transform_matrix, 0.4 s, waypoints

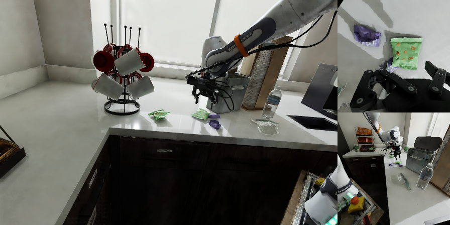R 592 -101 65, 2 -17 -99, 99 11 0, 89. Camera 164 656 389, 61 -68 -41, -70 -70 11
matrix: -0.112 0.994 0.016 0.592 0.979 0.113 -0.167 -0.101 -0.168 -0.003 -0.986 0.065; gripper: 0.089

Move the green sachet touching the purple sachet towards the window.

matrix: -0.101 0.995 0.017 0.599 0.980 0.102 -0.169 -0.105 -0.170 -0.001 -0.985 0.050
